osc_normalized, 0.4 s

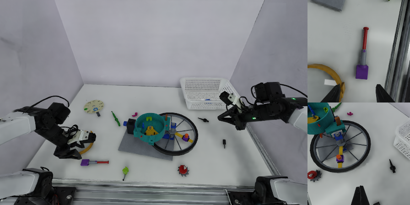R 256 -279 212, 42 62 -67, 83 -56 0, 0. L 153 317 89, 4 -36 -93, -99 -15 1, 44. Camera -174 11 666, 75 0 -66, 2 -100 2

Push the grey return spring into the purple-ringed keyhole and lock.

[0.000, 0.000, 0.000, 0.000, 0.000, 0.000, 1.00, -0.010, 0.065, -0.077, -0.031, -0.026, -0.008, 0.08]
